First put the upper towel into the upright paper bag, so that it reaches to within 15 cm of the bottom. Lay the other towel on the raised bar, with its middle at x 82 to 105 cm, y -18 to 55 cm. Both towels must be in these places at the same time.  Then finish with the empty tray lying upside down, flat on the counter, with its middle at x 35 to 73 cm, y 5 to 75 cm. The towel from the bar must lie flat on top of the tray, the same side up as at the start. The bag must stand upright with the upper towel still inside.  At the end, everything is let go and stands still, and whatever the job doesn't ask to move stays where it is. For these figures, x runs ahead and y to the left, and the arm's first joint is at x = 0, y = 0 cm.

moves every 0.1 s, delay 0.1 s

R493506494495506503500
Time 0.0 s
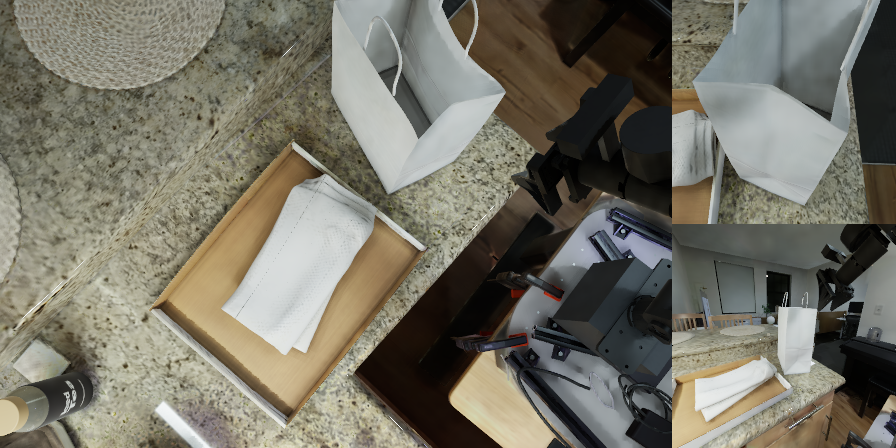C582 R570683298442566547563501577073

R487512488490511505500
R482519483485516507491
R482526482482520506491
R483533483480522505492
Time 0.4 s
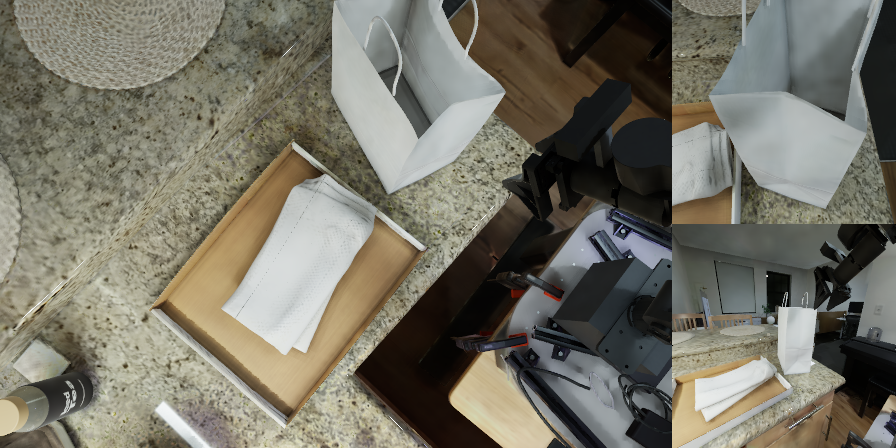C582 R564682294440565547570514570061

R483537483479523505500
R484539482479523505491
R485540481479523504500
R485540481479523504492
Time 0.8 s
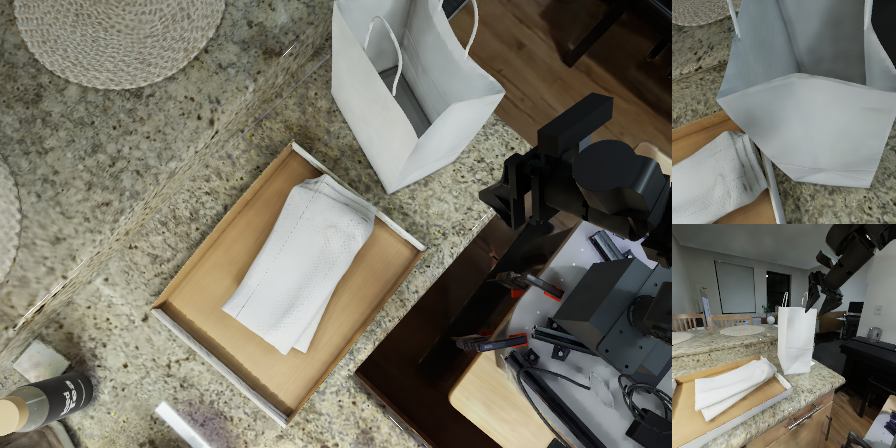C582 R557688288443568546579532552052

R485540482480523504500
R484541482480523504492
R484542483480523504500
R484546484479523504494
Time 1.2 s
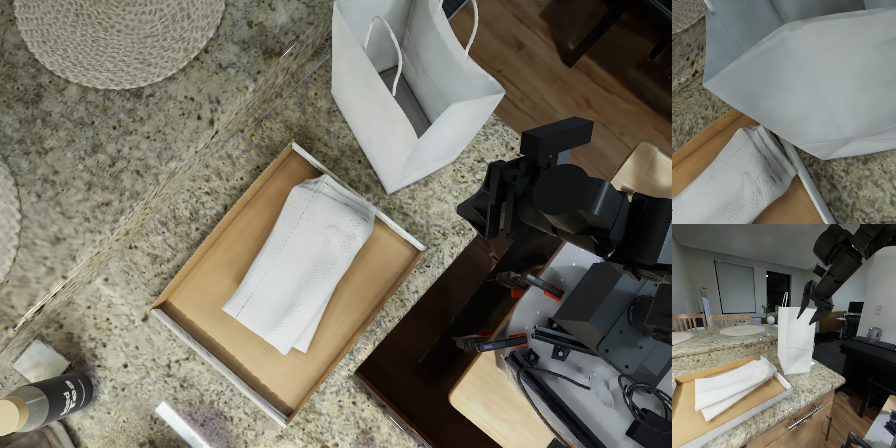C582 R551693283445571545584545532045

R484550485479522504500
R483554487480522503494
R483557487480521502500
R491548490485516500500
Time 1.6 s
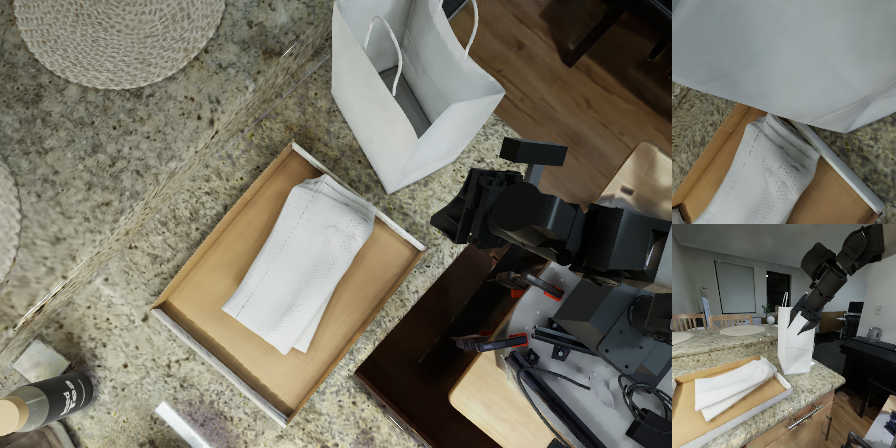C582 R543703279447573542582557506037

R492549492486516500500
R490550493486516501500
R492551493486514499500
R494557492485514498495
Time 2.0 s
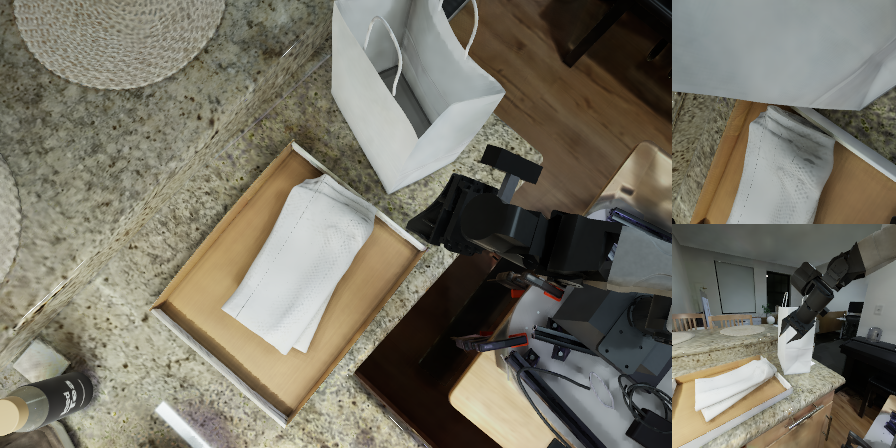C582 R535713277448575540577562484035

R492554492486513499495
R493552490486512499500
R501544490489509497500
R503540490490508497500
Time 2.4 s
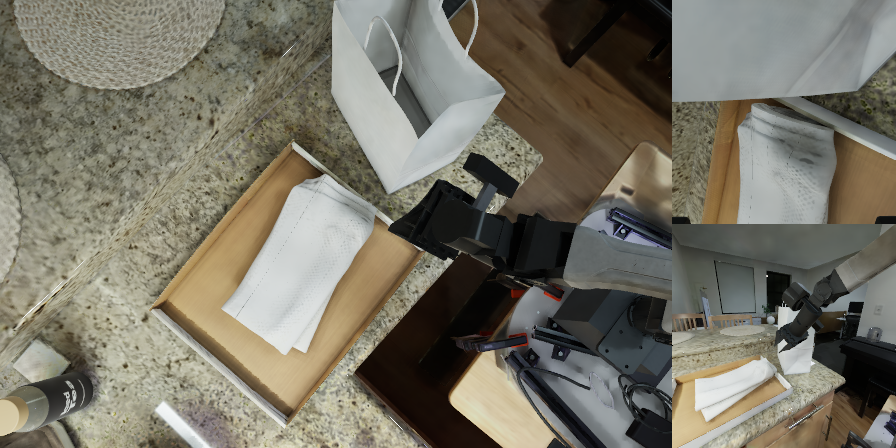C582 R529723277449577538571563469029

R502537491491507497500
R503538491491506496500
R505538491491505496500
R505533491492504497500
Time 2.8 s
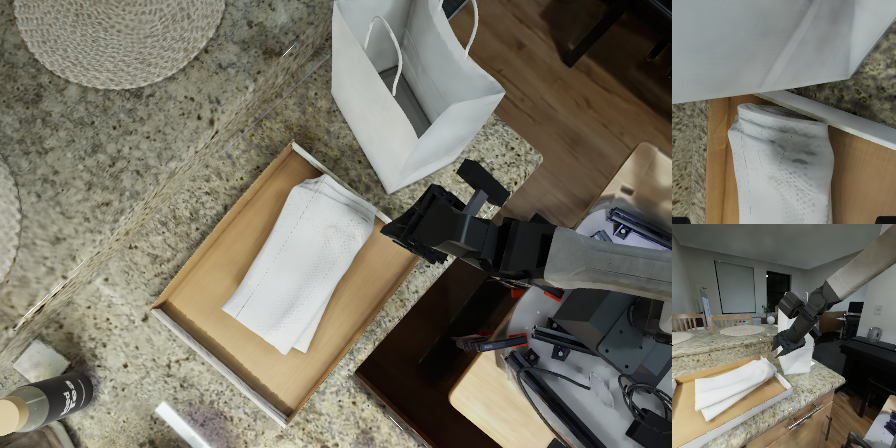C582 R527727277449577538568563462029

R506531490493503496500
R508533489493503495500
R507533489493502495500
R507532490493502495500
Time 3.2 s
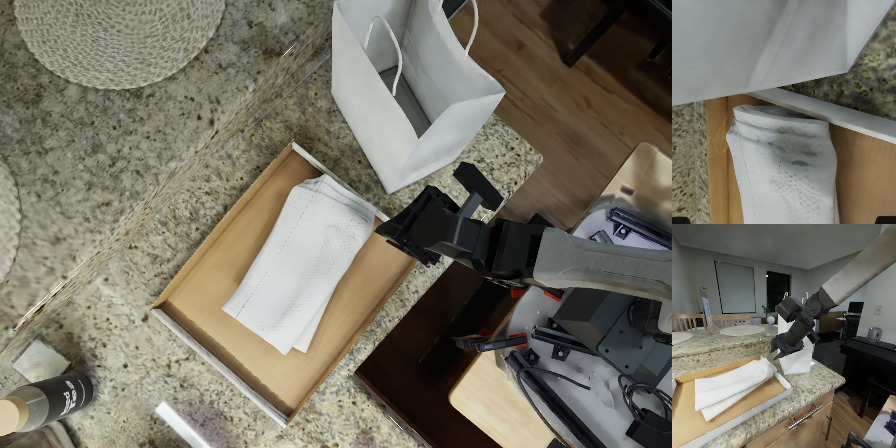C582 R525730277449577537564563456029

R509530490494501495500
R509526490495500495500
R510523491496500495500
R511524490496499494500
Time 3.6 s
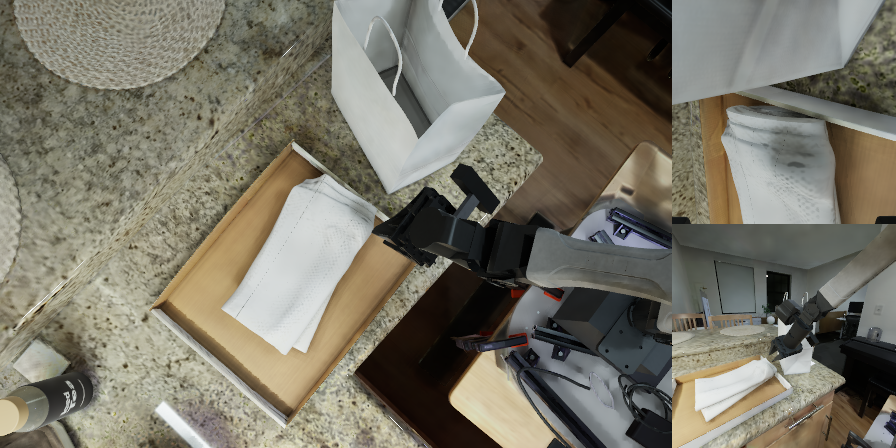C582 R524731277449578537563563454029

R511524491496499494500
R511524491497499494500
R511521492497499495500
R507514494498500497500
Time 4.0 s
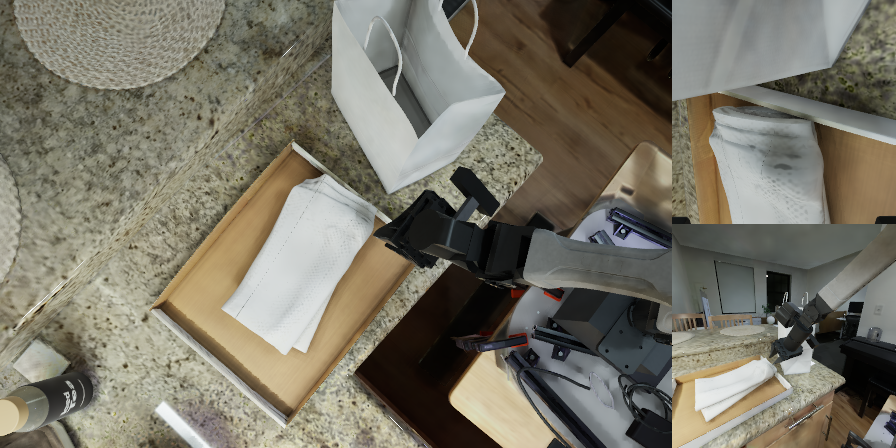C582 R526735275452580535565560453029

R503505498
hold
hold
hold
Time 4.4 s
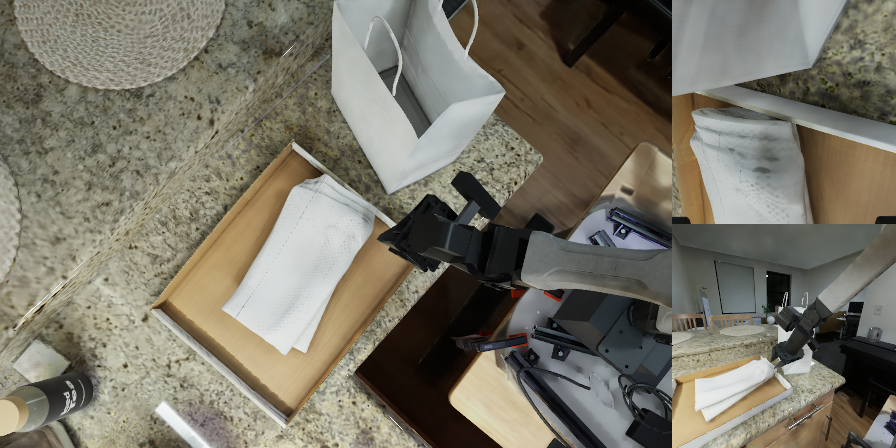C582 R527738274453581534566558452029

R493509505
R485518509
R488517508
R484512510
R477501513501500503500
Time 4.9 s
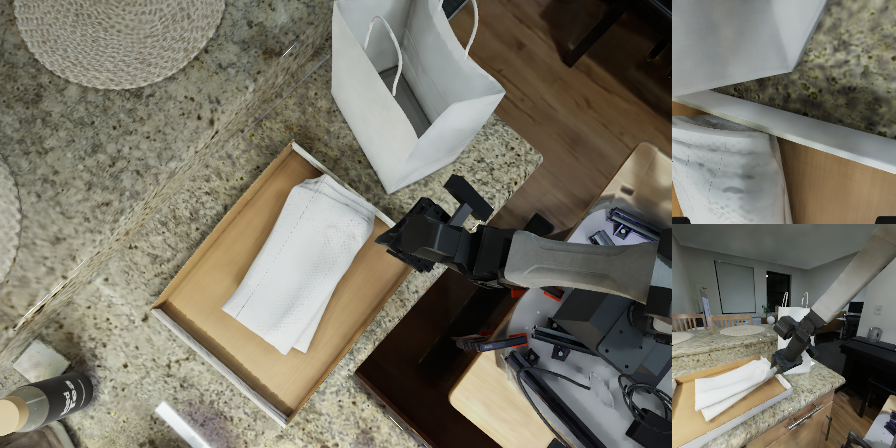C582 R526747274456584533568555451029

R476499514502499504500
R481500513502500503500
R484500514502500503500
R485500514502500503500
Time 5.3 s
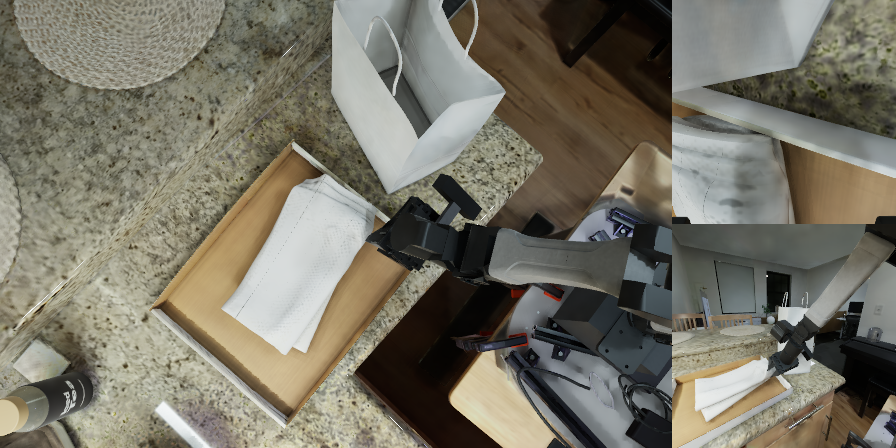C582 R522750275455583532568555452029

R486496513502500503500
R487495512502500503495
R486495512502500503495
R486496513502500503500
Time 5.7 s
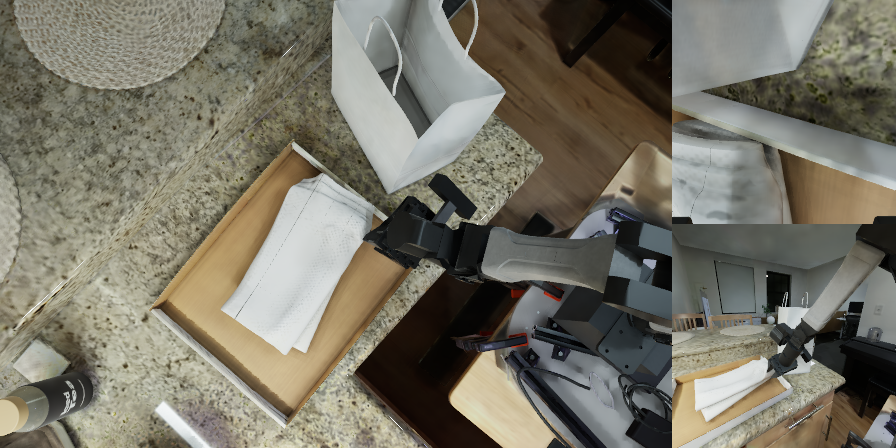C582 R521752276455583532568555451025

R488496512502500503490
R489495511502500503489
R490494510502500503489
R490494510
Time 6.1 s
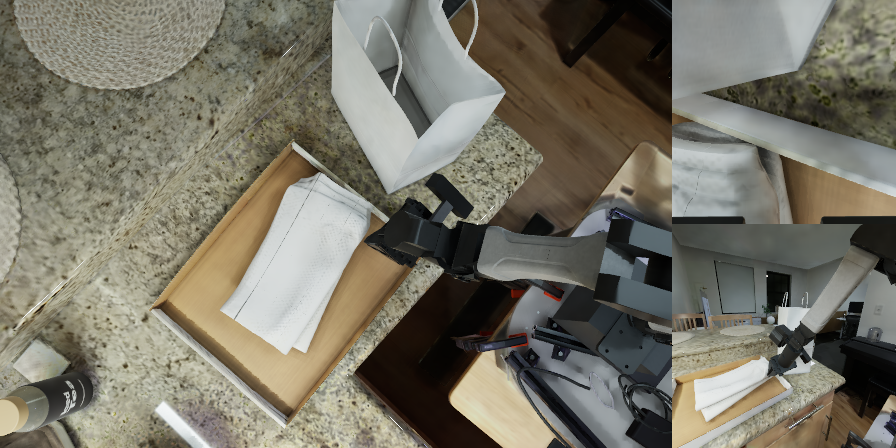C582 R520754277455583533567556451007

R491494510502500502493
R492494510
R491492510
R491492510
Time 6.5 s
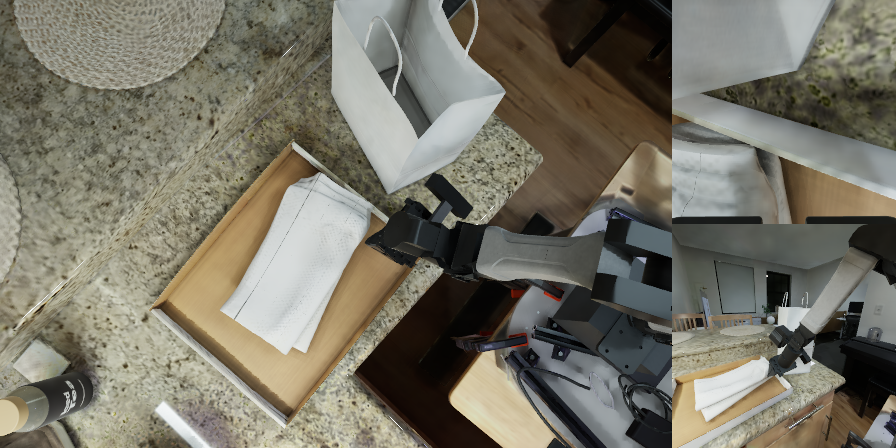C582 R520754277455583533567556451000

R491492510
R493493508
R495495505
R498498503
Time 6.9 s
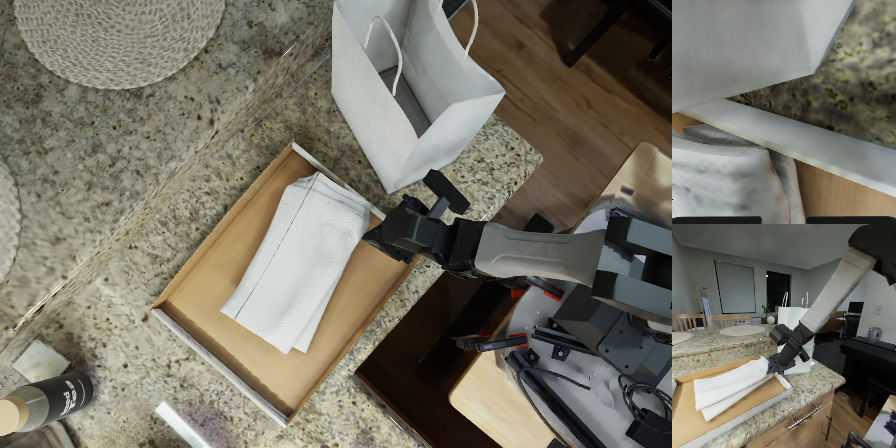C582 R519753278453582534566558452000

R499499501
hold
hold
hold
R505494497503499504514
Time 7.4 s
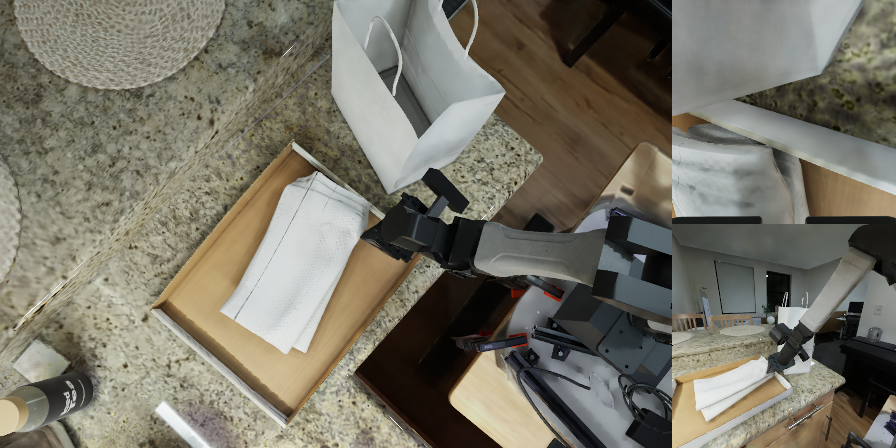C582 R518752279453581534566558452000

R509488493505498508506
R516490491507497508515
R518491490507497507507
R512488495509497509527
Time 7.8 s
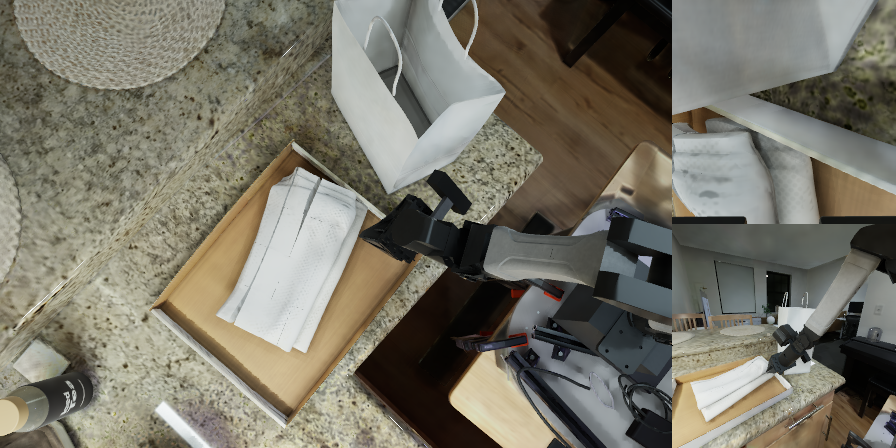C582 R518751279443573537559568457019

R510488496510498509514
R511491495510497509525
R512493495509497508515
R512497494506498503508
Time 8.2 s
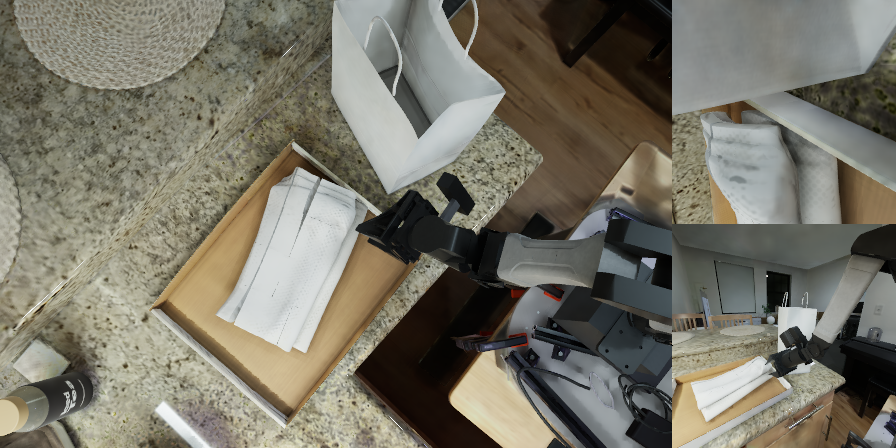C582 R518746279431559542548581466052

R512502494503499499500
R511503495
R509502495
R510503495
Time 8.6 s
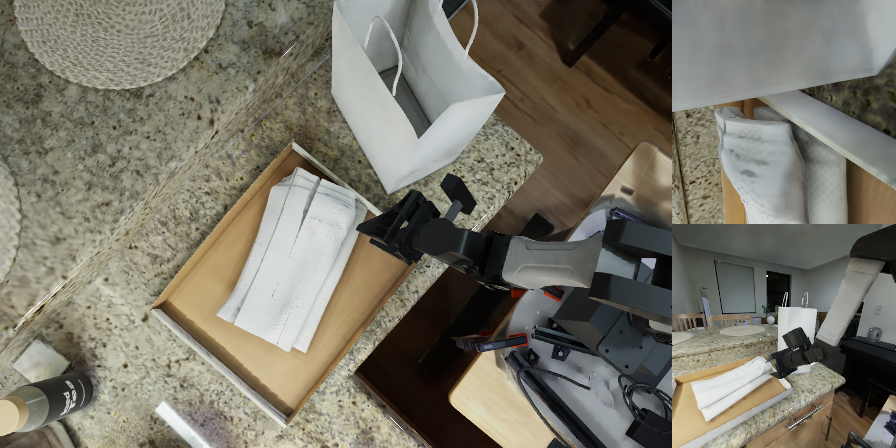C582 R518746279430558542548582468049

R510503495
R507500495
R502495497
R499493499
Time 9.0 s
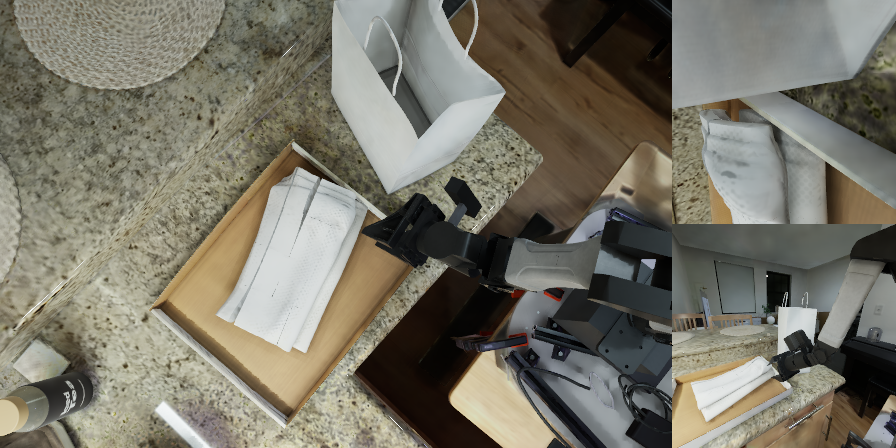C582 R521749278432560542550580468049

R499494500
R500498500
hold
hold
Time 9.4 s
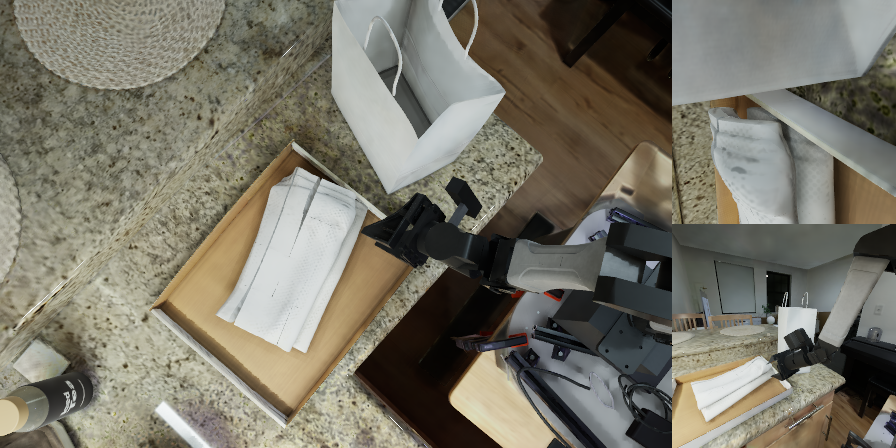C582 R521747278431559543549581469049

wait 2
R492501503502503502500
R483502507503506504500
R478505510503509504507
R475511514502510504507
R477512516502510503506
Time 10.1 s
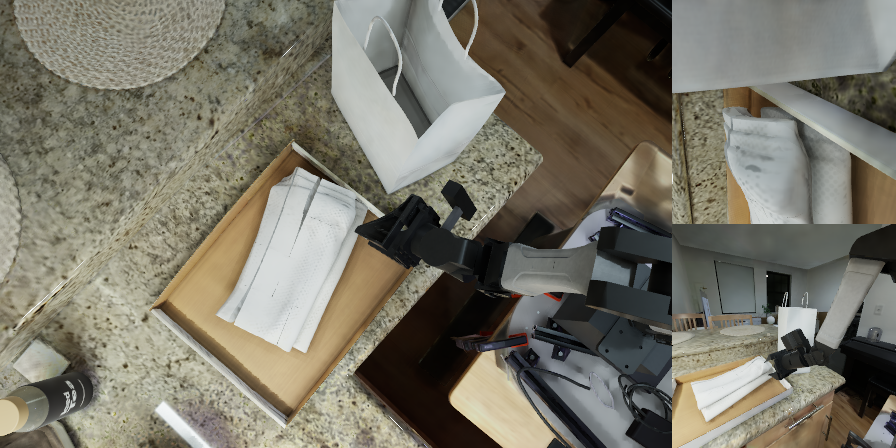C582 R517746279431554548545584470054

R479512516501508503500
R484510512500506502500
R486510510500504502500
R488511510499503501500
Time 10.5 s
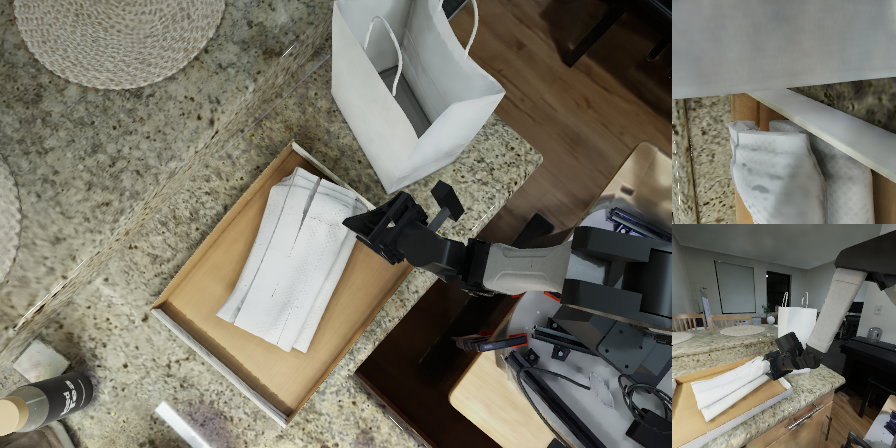C582 R512748282433551553541586470057

R488512509
R490511508
R490512509499502500493
R490513509499502500493
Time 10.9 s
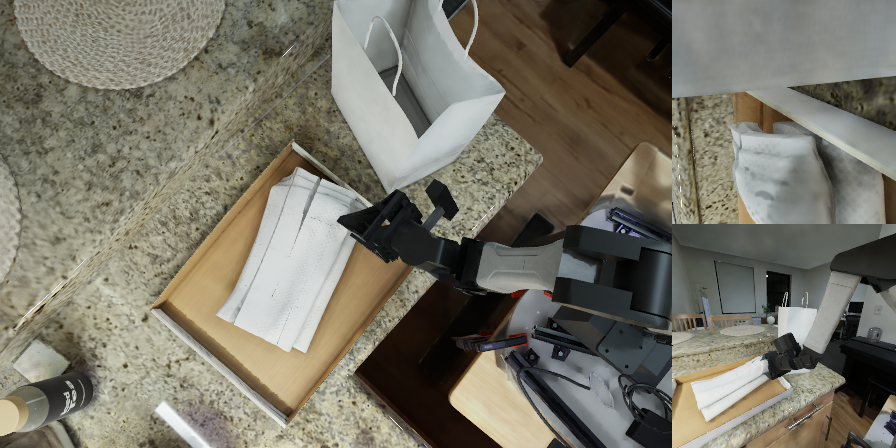C582 R510748283432550554540586470054

R491513508
R493512507499501500486
R494511507499501500482
R494510507499501500476
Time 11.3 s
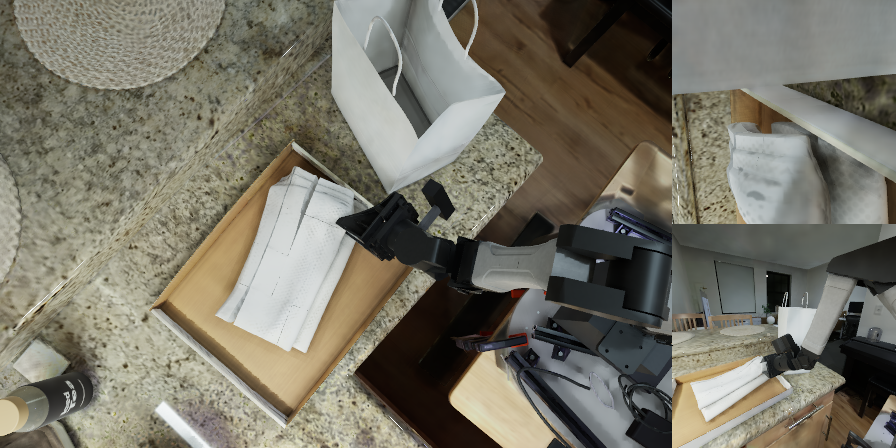C582 R509749283432551554541586470032

R493509508499501500490
R493509508499501500483
R494510508
R495511507498501500491
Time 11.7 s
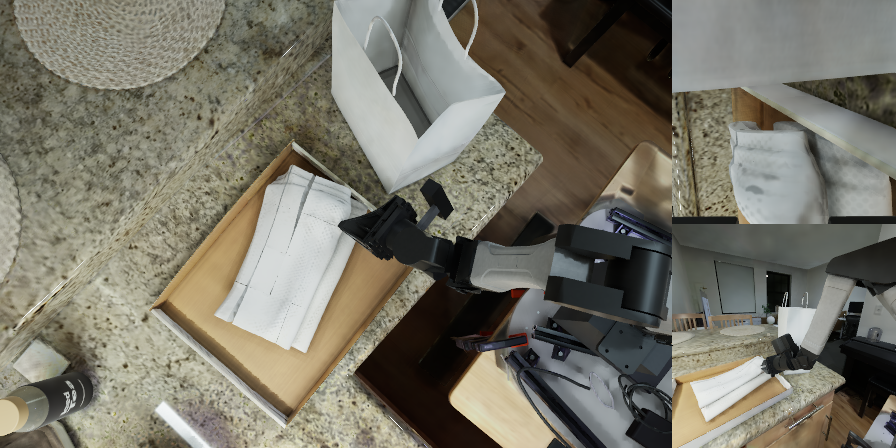C582 R508749283432550554540587470007

R496511507498501500493
R495510507498501500493
R495510507498501500493
R497509506
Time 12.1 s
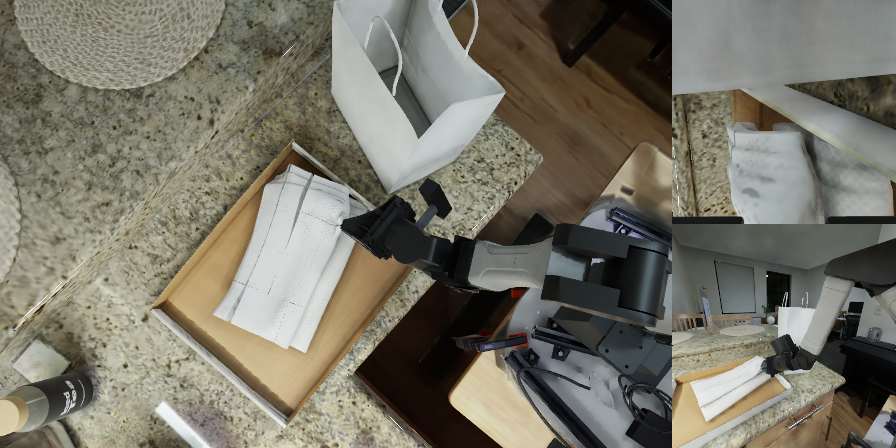C582 R507750284433550554540586470007

R499506503
R500503501
R500502499
R500502499
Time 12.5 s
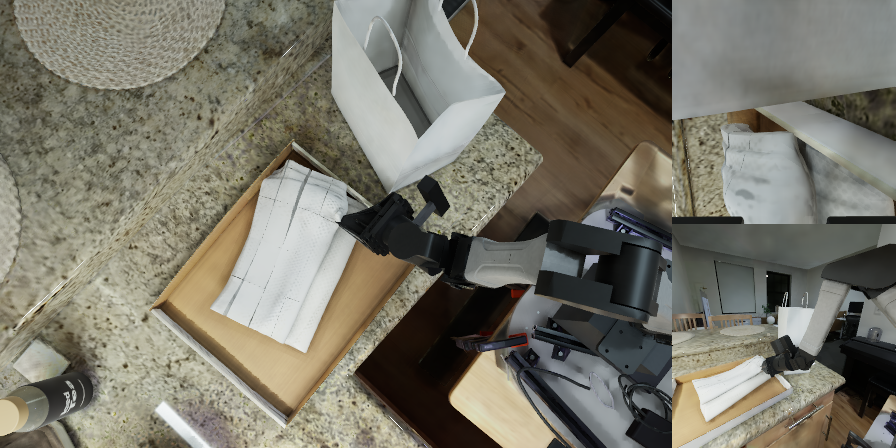C582 R507751286433551554540586469007

R500502499
R500502499
R501502499
hold
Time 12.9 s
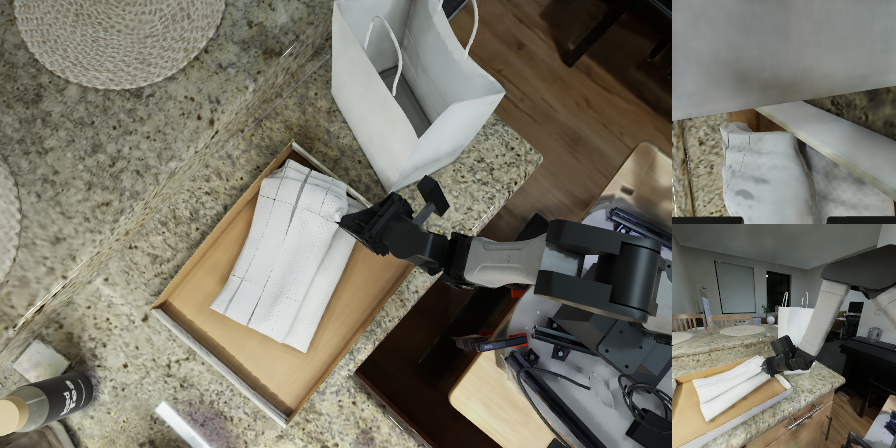C582 R507752286433551554540586468007

hold
hold
hold
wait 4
R502487498504500505493
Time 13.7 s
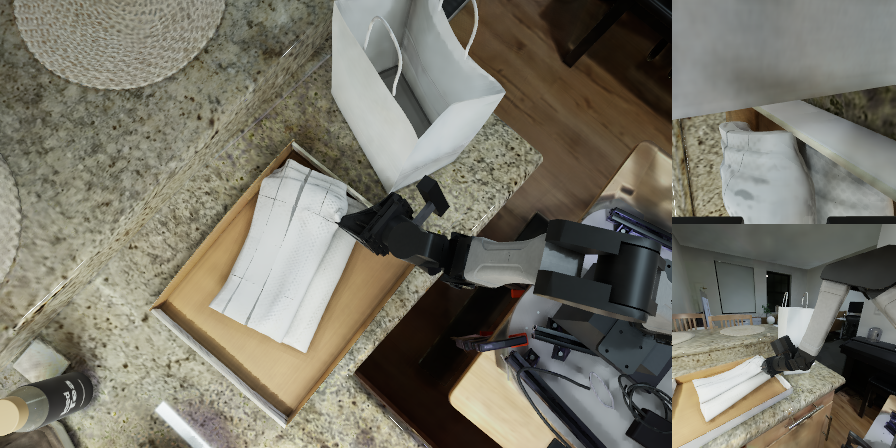C582 R507752285433551554540586468007

R504473497507500511493
R509464495509501513493
R511458493509501513493
R512444493510501514493
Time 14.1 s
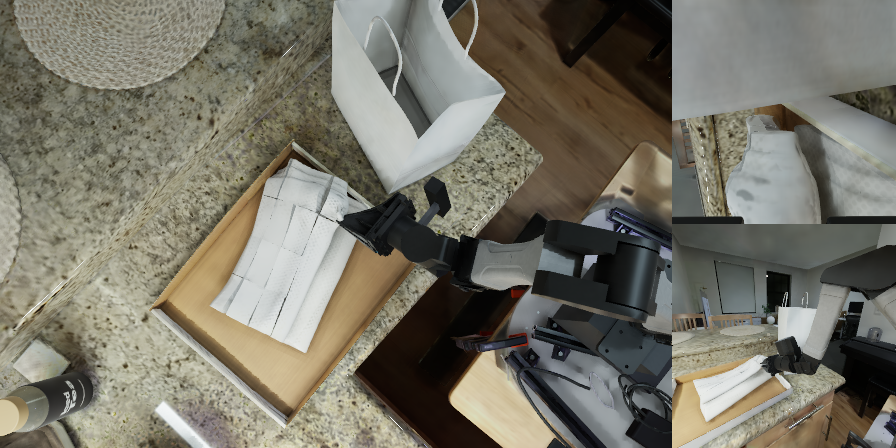C582 R508747285427540556529592472007

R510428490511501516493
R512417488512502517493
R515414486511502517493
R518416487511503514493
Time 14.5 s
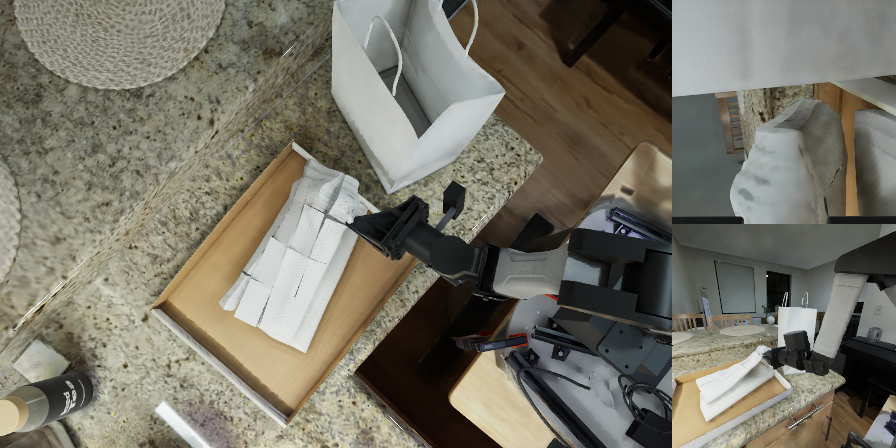C582 R512726281421520558511598482000

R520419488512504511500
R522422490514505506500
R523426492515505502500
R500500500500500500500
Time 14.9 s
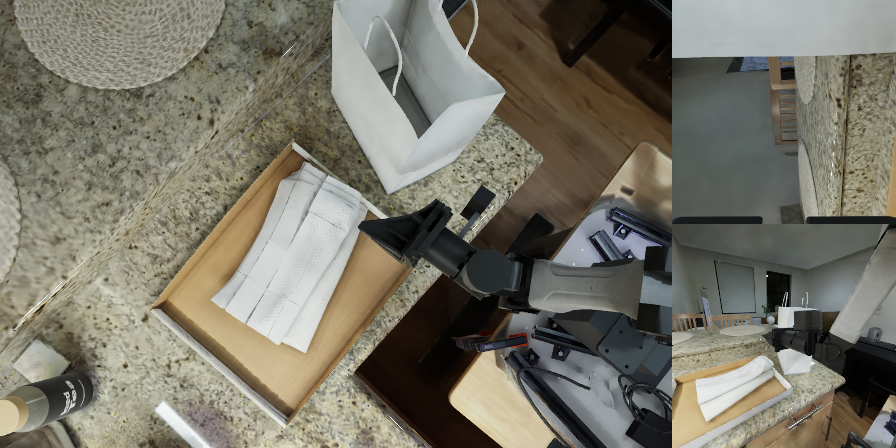C582 R515705278420507560502600491000

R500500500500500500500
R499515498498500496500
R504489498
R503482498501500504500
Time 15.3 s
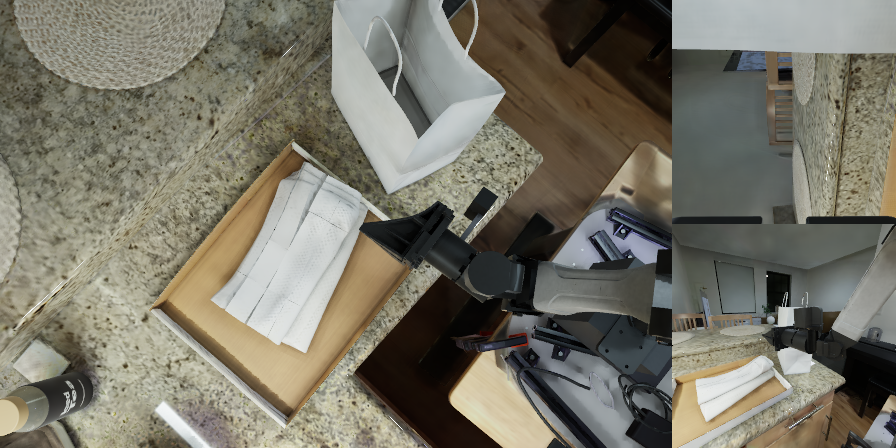C582 R515707277420510559506599492000

R503482499501500504500
R501483495506497498514
R498485491512494493506
R495488488516492489505
R493491486519491486500
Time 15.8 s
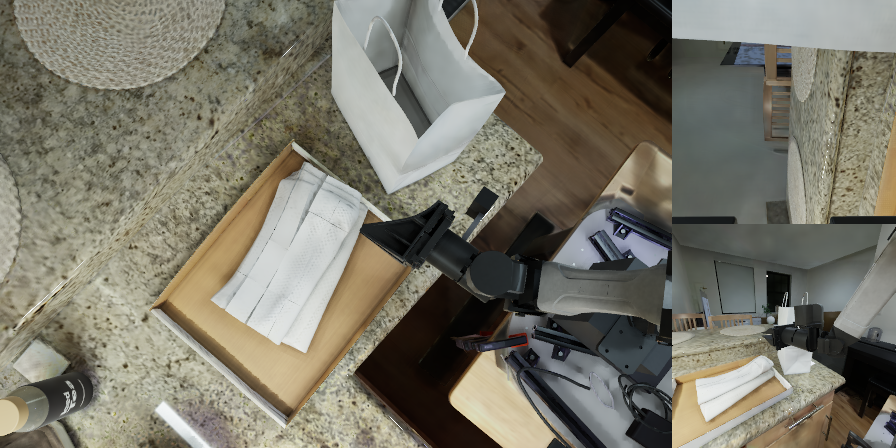C582 R515707276419511557511599496005

R490488486520490486507
R489482486521489488505
R487480485521488488506
R488482483522488487506
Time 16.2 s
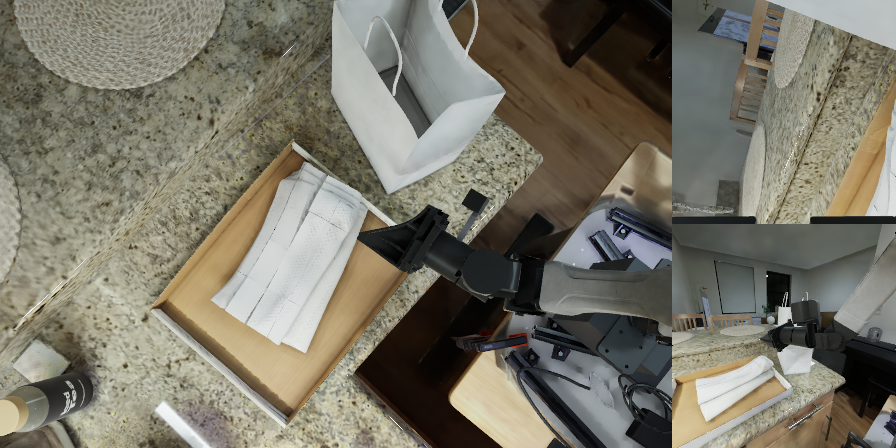C582 R514710274417519552532593516003

R488482482522487487506
R488482483522487488500
R488481484521488488500
R488481484521488488500
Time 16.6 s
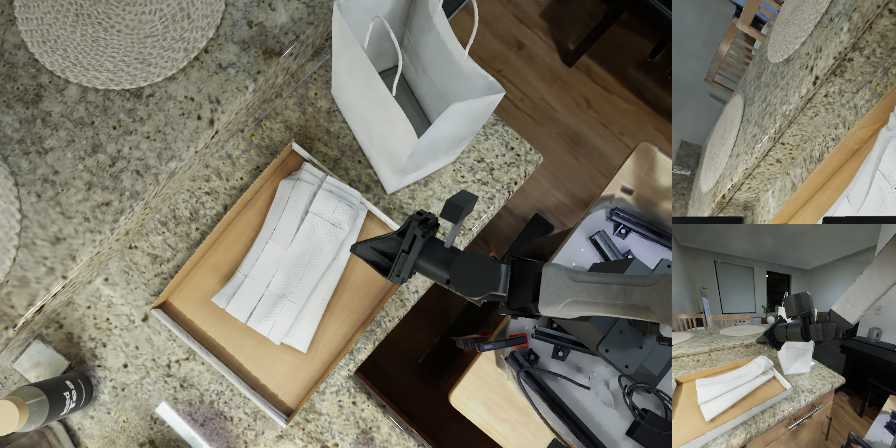C582 R511712269415527545546581537007

R488481484521488488500
R488480485522488489500
R489481486522488489505
R489483486521488488505
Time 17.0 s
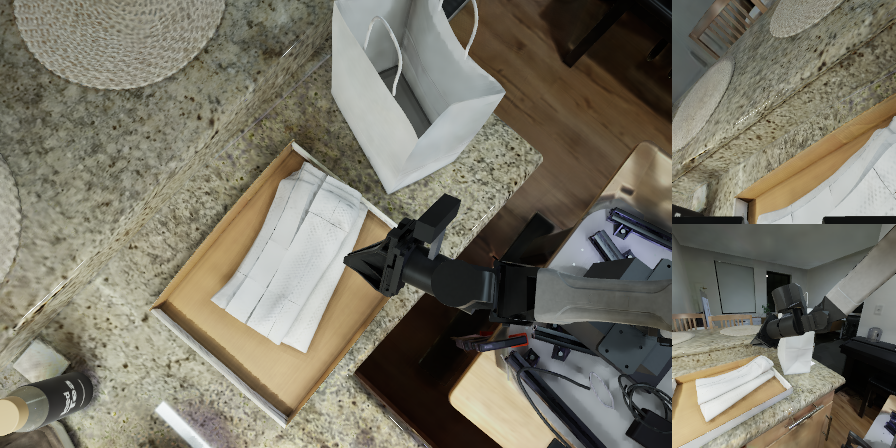C582 R509712266415533541552566554008

R489486486521488487505
R488488486521488487500
R488492487521488486500
R489498488521489485500
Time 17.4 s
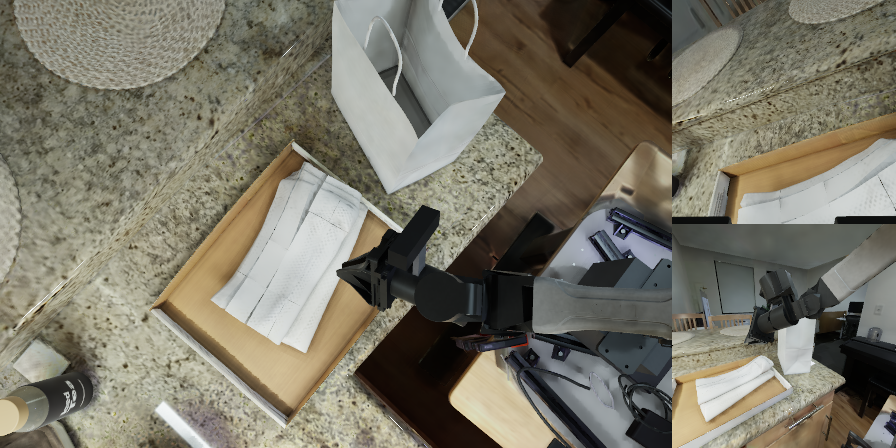C582 R507710261416540537553547571012

R490502489521489484500
R490502490521489485500
R490501491522488487505
R490502492522487487505
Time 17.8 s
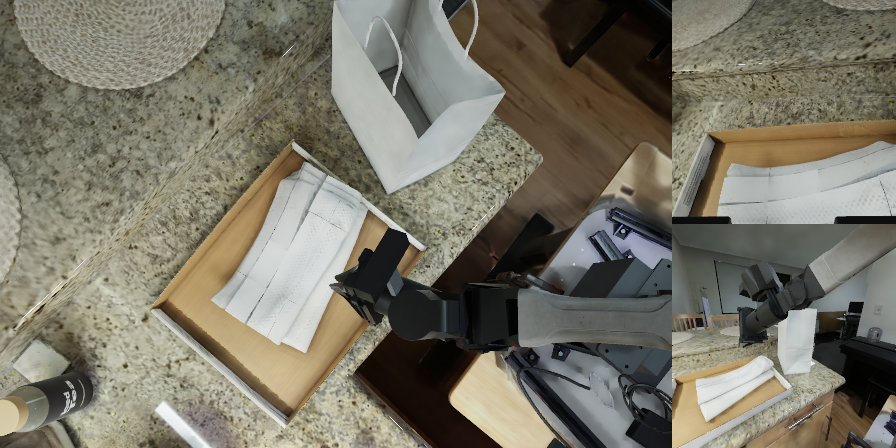C582 R504712256419548533548524584013

R491504493521486487500
R491506493521485488500
R492507492520483489500
R492509490520481489500
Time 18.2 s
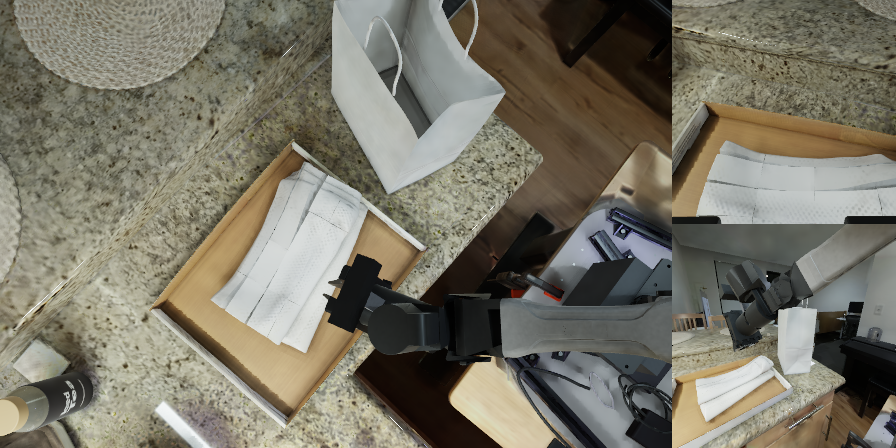C582 R502715254421553531537502593016

R492510489519480489500
R491510488519479489500
R491510487519478489500
R490510486518478489500
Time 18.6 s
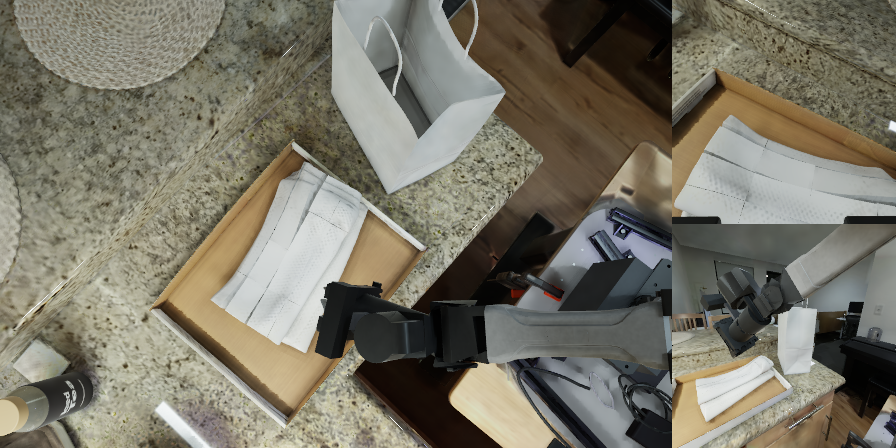C582 R500720252422557526519482596016

R490510486518478489500
R490510486518478490500
R490509486518478490500
R490510486518478490500
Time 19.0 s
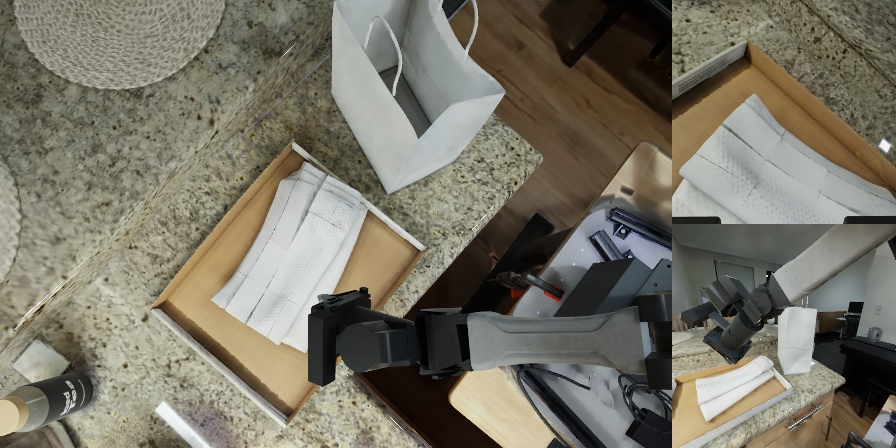C582 R499724249425563520497466594016

R490510486518478490500
R490510486518477490500
R490510487518477490500
R489510487517478490500
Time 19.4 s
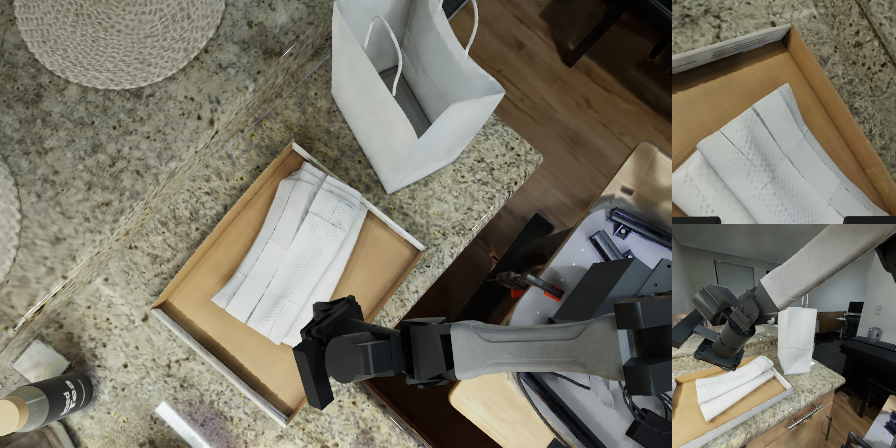C582 R497730245430570515470452583016

R489510487517478490500
R489510486517478490500
R490509486517478491500
R490508487515480493500
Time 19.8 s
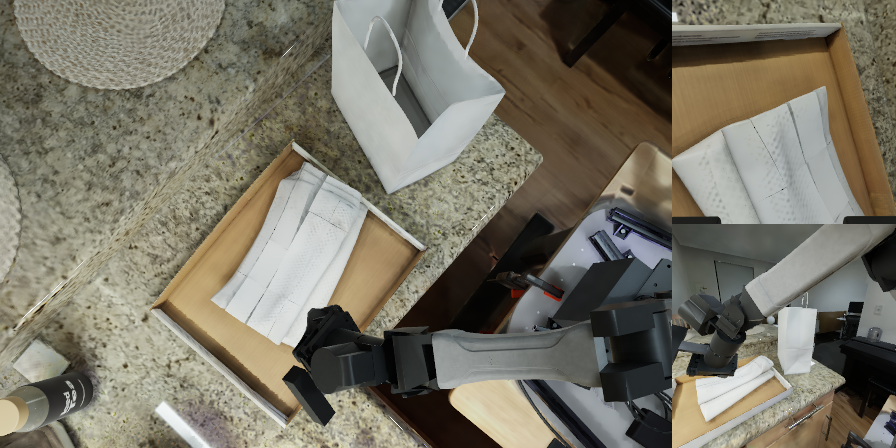C582 R495734243436575513452446569016

R491506489513483494500
R493503492509488496500
R493502493508489496500
R493502492508489496500
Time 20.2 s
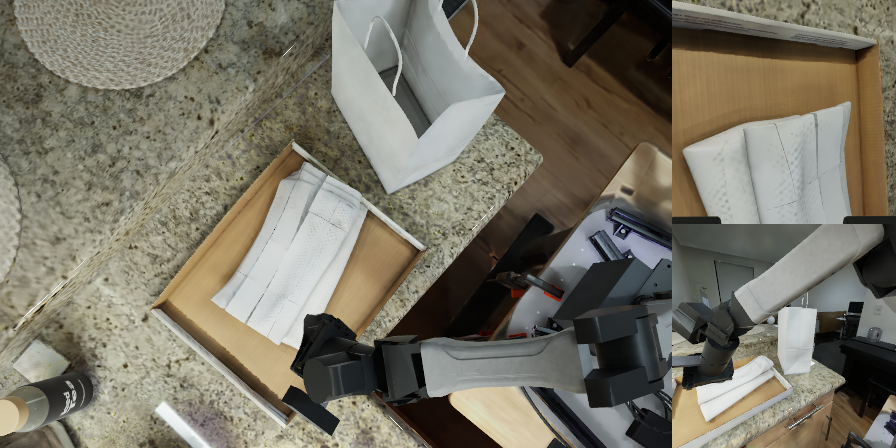C582 R494737241439578512439444555016

R493504490509488495500
R494506489509488495500
R495504491507491497500
R495501493505494499500
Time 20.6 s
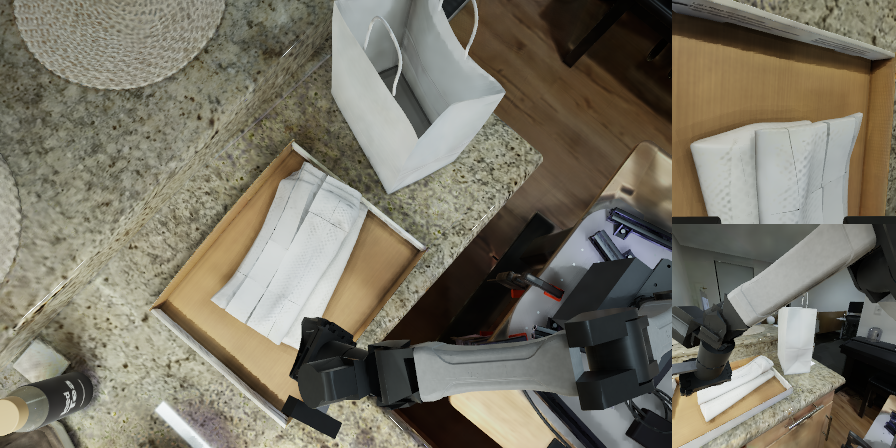C582 R493739239442581512431444545016

R496499495503496499500
R496498495502497500500
R496499495502497500500
R497499495
